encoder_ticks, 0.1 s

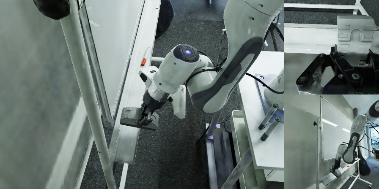R joints 37 27 -17 -135 5 182 20, 565 170 103, 37 0 -93, 2 100 0, 53. Camera 513 692 846, 6 -65 -76, -100 -9 0
2471,2359,1854,509,2100,4116,2274,53

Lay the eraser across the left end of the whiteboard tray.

2508,2412,1840,568,2109,4108,2302,14
